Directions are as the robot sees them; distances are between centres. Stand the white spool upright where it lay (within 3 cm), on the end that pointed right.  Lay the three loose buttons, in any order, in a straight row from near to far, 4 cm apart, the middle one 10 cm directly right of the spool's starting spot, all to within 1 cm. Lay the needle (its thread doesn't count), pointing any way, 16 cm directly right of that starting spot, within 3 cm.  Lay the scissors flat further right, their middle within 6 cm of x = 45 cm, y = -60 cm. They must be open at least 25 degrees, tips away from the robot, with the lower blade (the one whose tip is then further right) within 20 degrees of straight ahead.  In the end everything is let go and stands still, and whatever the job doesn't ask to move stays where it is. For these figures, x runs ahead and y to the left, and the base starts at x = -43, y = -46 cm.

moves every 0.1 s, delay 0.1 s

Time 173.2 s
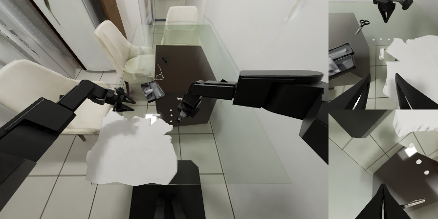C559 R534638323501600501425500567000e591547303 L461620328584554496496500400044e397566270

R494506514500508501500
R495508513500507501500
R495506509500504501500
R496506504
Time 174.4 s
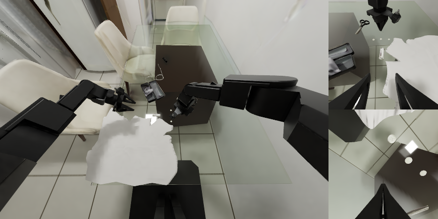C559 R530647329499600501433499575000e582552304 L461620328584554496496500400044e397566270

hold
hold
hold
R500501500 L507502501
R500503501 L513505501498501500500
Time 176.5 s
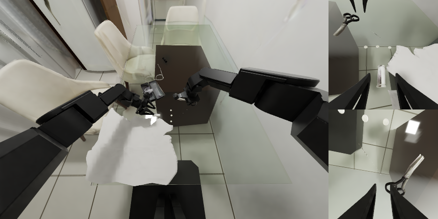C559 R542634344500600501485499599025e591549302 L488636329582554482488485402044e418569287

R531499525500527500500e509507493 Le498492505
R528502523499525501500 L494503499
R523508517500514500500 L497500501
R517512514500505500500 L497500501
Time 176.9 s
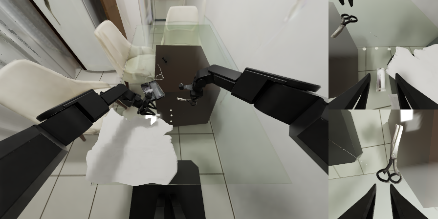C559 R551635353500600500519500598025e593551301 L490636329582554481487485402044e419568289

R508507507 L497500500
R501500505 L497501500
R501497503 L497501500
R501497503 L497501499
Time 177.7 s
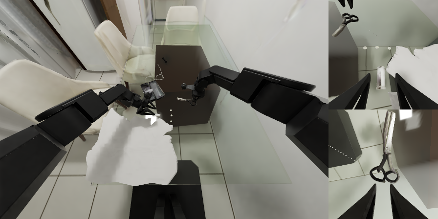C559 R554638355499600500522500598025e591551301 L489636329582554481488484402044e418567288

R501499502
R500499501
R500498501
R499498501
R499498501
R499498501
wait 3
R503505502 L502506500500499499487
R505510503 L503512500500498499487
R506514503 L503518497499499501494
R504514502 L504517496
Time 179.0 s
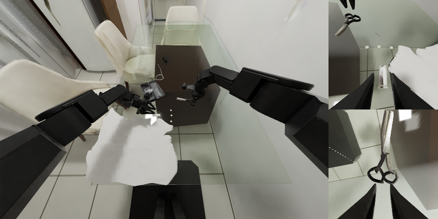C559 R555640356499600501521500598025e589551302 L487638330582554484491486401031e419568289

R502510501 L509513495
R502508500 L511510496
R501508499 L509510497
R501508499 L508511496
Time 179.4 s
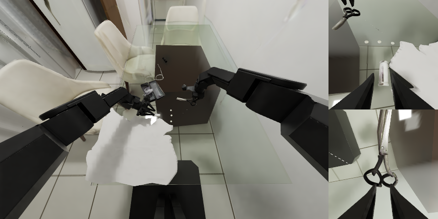C559 R556643357499600501522500598025e587552303 L487642330582554484491485402031e421568289

R500507498 L508508497
R500508498 L508507498
R500508498 L508508498
R500507497 L509506499
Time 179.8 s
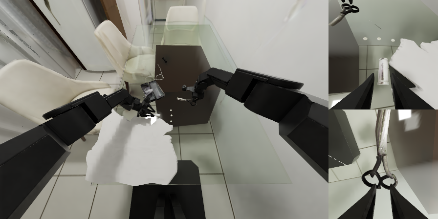C559 R556644357499600501522499598025e585552303 L487645329582554484491485402031e422568290

R500505497 L509502499
R501505497 L509500500
R501505497 L509499500
R500504497 L509499500
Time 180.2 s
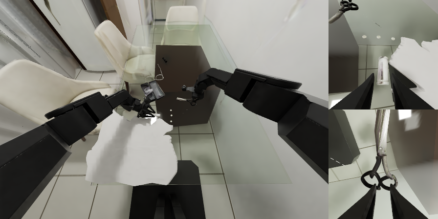C559 R556645357499600501522499598025e585552303 L487646329582554484491484402031e423569290

R499502498 L509499500
L507499501
L504499501
hold
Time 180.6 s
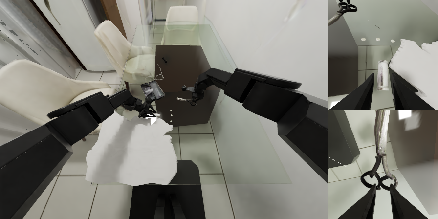C559 R556645357499600501522499598025e584552303 L489646329582554483490484402031e425569291

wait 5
R499503497
R499504496
R500505497
R500505499
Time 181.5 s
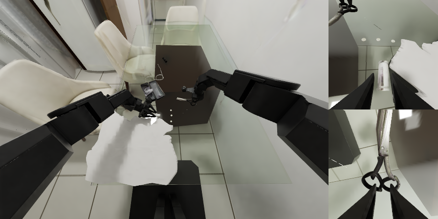C559 R556646356500600500522500598025e584553303 L489646329582554483490484402031e425569291

R500505500
R500506500
R503504500
R505503499
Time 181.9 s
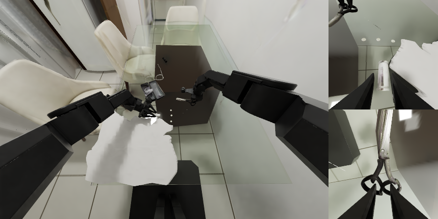C559 R555648356499600501521500598025e583553303 L489646329582554483490484402031e425569291

R504501500500500499475 L500500500500500500477
R504501500500500499475 L500500500500500500477
R503501500500500499487 L500500500500500500488
R503501500500500499487 L500500500500500500489
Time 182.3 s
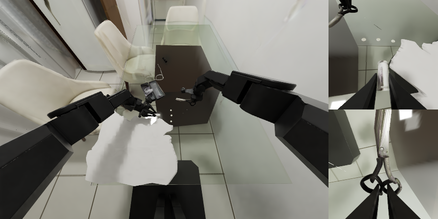C559 R555648356499600501521500598014e583554303 L489646329582554483490484402020e425569291

R503501500500500499487 L499500500500500500489
R503495500 L500495502
R503490500 L500490505
R500481501 L500477506
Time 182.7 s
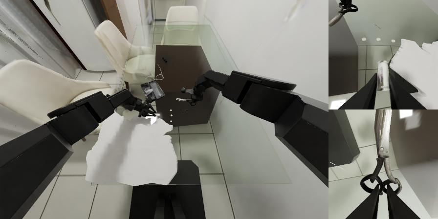C559 R556648356502600500521500598014e583553303 L489645329582555483490484402020e424569291

R499474503502500503490 L499465506
R498475505502500503490 L497464506502500498490
R495479504502500503490 L491474504
R493484506502500503490 L493487500
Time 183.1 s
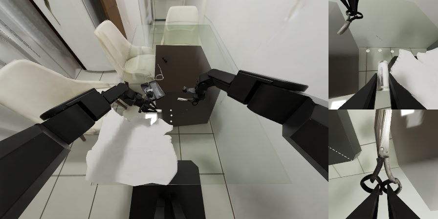C559 R557643354503600498521501598014e588553302 L491634331582554482490483402020e421568290

R494487506502500504490 L495494499
R498489507502500503490 L494499498
R498490507 L493500498
R499490507 L493500498
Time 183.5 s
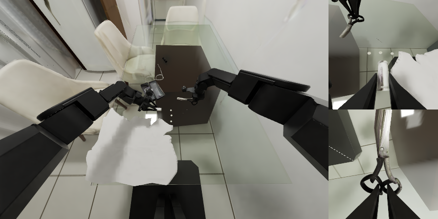C559 R556642354502600499521501598014e589552302 L491632332582554483490484402020e419567289

R499489507 L493500498
R500491506 L494500498
R499494504 L497501498
R499498501 L500502497
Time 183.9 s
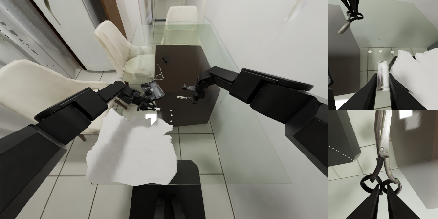C559 R556640355501600500521500598014e590552302 L490632332582554483490485402020e418567289

L500502498
hold
hold
hold
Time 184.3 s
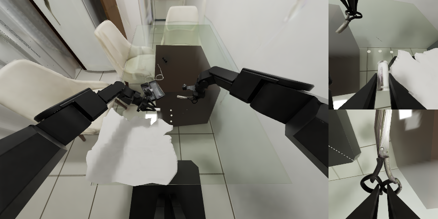C559 R556640355500600501521499598014e591551301 L490632331582554483490484402020e418567288

R502500498500503500490 L500500500501501505490
R503500496500506500490 L500501499502501511490
R506502491500508500490 L503497499504502514490
R508505487499510500490 L503498498504503516490
R507509482498511500490 L503497499505503516490
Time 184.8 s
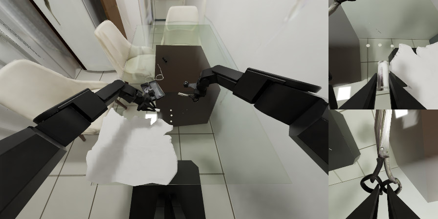C559 R558637356500600502531497595014e594552300 L489633331570569483491485402020e417568287

R507508482498511500490 L503498499505503517490
R505506484499510501490 L503498497504503518490e500492506
R506505485499511501490 L503498497504504518490e503491509
R506506483498511501490 L502496500505505518490
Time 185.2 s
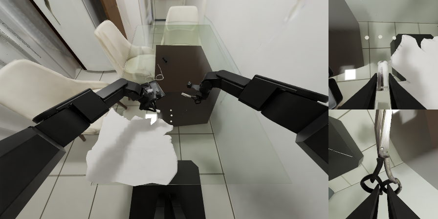C559 R562638352501600502547498588014e601555294 L489634330549586486493488401020e417567288

R506506483499511501490 L505493503505503517490
R507506484499511501490 L509494501505504517490
R506506483499511501490 L511494500505505517490
R507506484499511500490 L517493500504505516490
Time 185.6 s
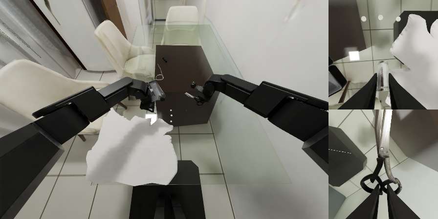C559 R565638348501600502563498578014e607558289 L485634330522597490495491401020e419565290

R506506483498510500490 L519492500504506516490
R506506484498511501490 L516493500504505516490
R506505485499511501490 L515494500505505516490
R507506484499511500490 L514495500504505517490e526484522
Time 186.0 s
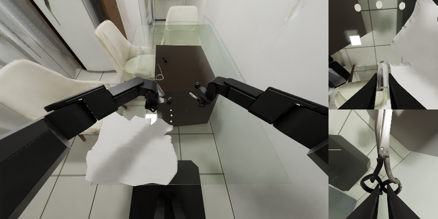C559 R569638344501600502577498564013e611560283 L486634330492600495493495400020e427563296

R507506483499511500490 L515495501504505517490e529480525
R505507484498511501490 L510493504506506519490
R504507485498511501490 L511496502505504518490
R504507488499511500490e505502493 L510499500504504519490e545461531
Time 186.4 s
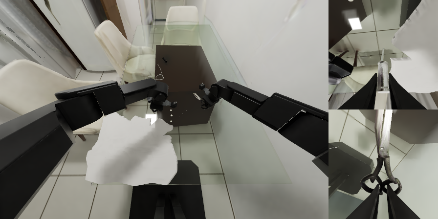C559 R572639341501600501586499551013e614562280 L488633329470595500492497400020e435558302

R503507488499510500490e505501495 L506495507506506521490e554454531
R505509488499506499490 L504496510506505517490
R503510489499503500490 L504500506504504512490
R503514487 L503507503502501506490
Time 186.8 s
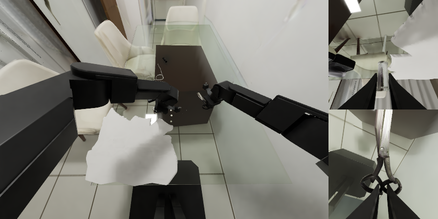C559 R574639339500600502592499539013e616562278 L489633328449586506487499401020e450546310

R503515488 L503508506502501503490e524489505
R502515491 L504508507e523489505
R503517491 L502506510503502503490
R503518492e496502502 L504508508
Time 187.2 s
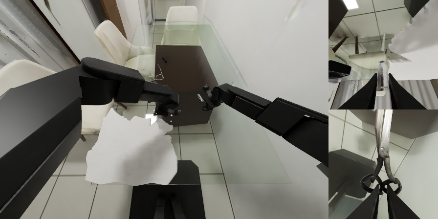C559 R574641338499600503592500539013e616563277 L489637328447584505487498401020e457545311

R503519492497501499490e495502503 L504509506
R503516492497500498490 L504507502
R503512496 L505507500
R502511496 L505507501e513501499
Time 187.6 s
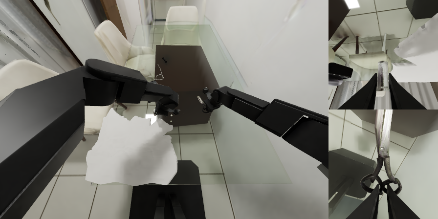C559 R575645336499600502592500539013e616563277 L489640329446584506488499401020e459546311

R502512495 L505508501e514502499
R500511495 L505505502
R499512494 L506504503
R498513494 L506506501
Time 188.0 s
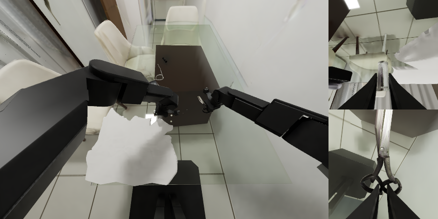C559 R576645337499600502592500538013e616563277 L489642330446584506488500401020e461546311

R498512495 L506506500
R497510495 L505506498
R497509495 L504505497
R497509494 L504505497
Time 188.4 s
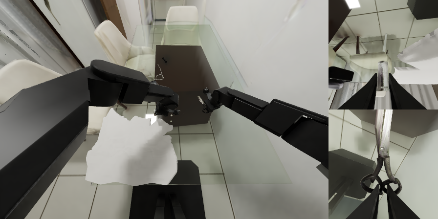C559 R576646337499600502593500538013e615564277 L489642330446584507488500401020e462547311

R497509494 L504506497
R498506497 L504505497
R500505497 L504505496
R501503498 L503505496
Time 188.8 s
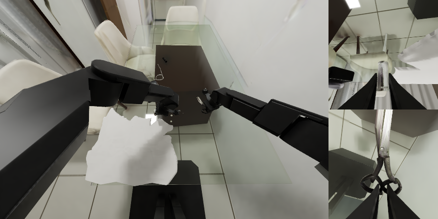C559 R575647336500600501592500538013e614564277 L489642331446584507487500401020e462547311

R500503497 L504505496
R499502498 L504505496
R500501499 L503505496
L503505496
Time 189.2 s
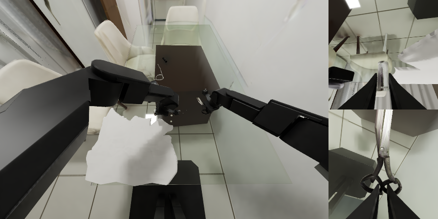C559 R575648336500600501592500538013e614564277 L489642331446584507487500401020e462547311

L503505496
R500500500500500500540 L504505496500501500530
R500500500500500500540 L504505496500501500530
R500500500500500500540 L503503497500501501522
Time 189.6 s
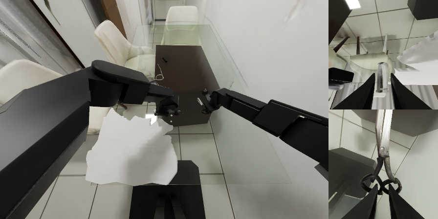C559 R575648336500600501592500538030e614564277 L489643330446584507487500401036e462547310

R500500500500500500540 L503498503
R500500500500500500530 L502496505
R500500500500500500517 L500497504
L500498503
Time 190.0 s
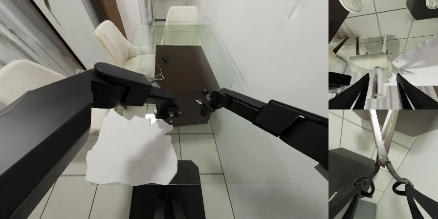C559 R575648336500600501592500538082e614564277 L490645328446584507487499401048e463548310

L500498503
L501498503
L501498503
R500494500 L501491502
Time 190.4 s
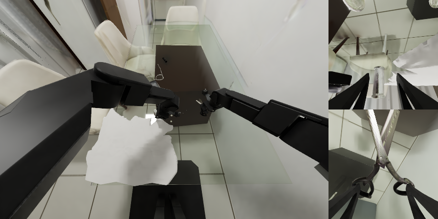C559 R575648336500600501592500538084e614564277 L490644329446584507487500401048e463548310

R500487500 L500486500
R500479501 L501480499
R498472503 L500479496
R502462503 L496470497
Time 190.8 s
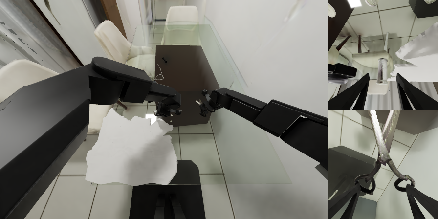C559 R575645333501600498592500539084e616563277 L492637330445583509485501401048e462543312

R501451507 L493462498
R499453510504499502500 L495467499
R498463509504499502500 L498477497e495473506
R499479504e507484504 L497491494e500482504
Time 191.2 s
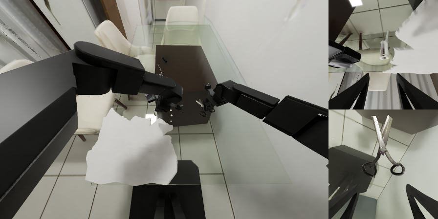C559 R575633334501600498592500538084e619559276 L491626330446584508487501401048e458536314

R501487503e506487504 L493495499500502502500
R504490503 L497501495
R502494501 L498503494
R501494501 L498503494
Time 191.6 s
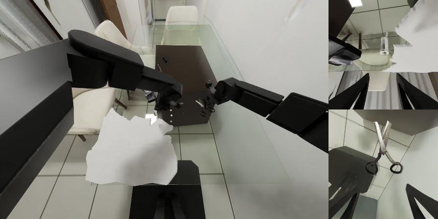C559 R575630335500600499593500538084e621556277 L491623331446584508487502401048e458531315

R502494501 L498503494
R502494502 L498503495
R501496502 L498502496
R500498501 L499502497
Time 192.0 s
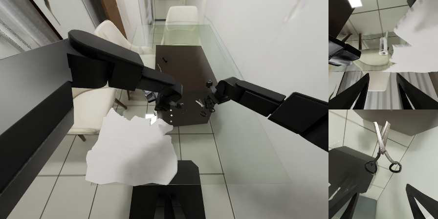C559 R575629335500600500592500538084e621556277 L491623330446584508487501401048e458531315

L499502497
L499502498
L499501499
hold
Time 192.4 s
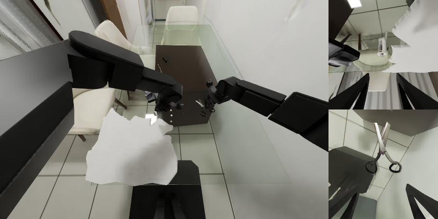C559 R575629335500600500592500538084e621555277 L491624330446584508487500401048e458532315

hold
hold
hold
hold
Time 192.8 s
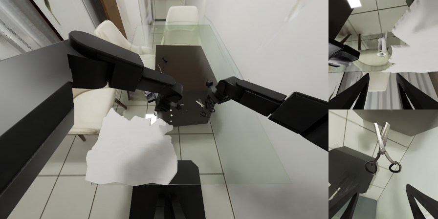C559 R575629335500600500592500538084e621555277 L491624330446584508487500401048e458532315

hold
hold
hold
hold
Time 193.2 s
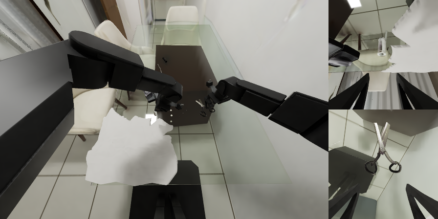C559 R575629335500600500592500538084e621555277 L491624330446584508487500401048e458532315

hold
hold
hold
hold
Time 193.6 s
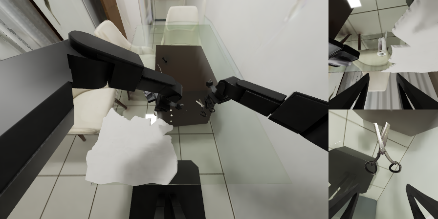C559 R575629335500600500592500538084e621555277 L491624330446584508487500401048e458532315

done
